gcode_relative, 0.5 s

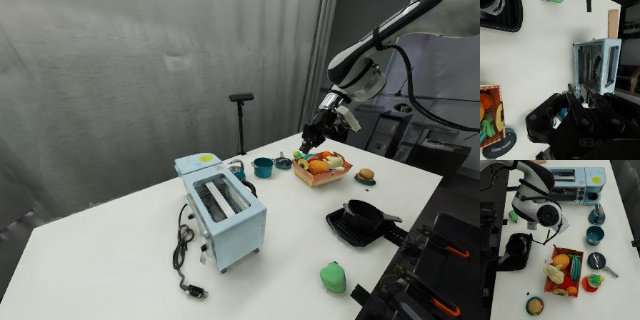R 608 11 279, 5 62 -78, 14 77 62, 24. Camera 284 561 587, 70 -50 -51, -59 -81 -2

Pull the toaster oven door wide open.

G91 G1 X11.1 Y71.5 Z-16.7 A4.6 B-0.8 C1.4 S31.2
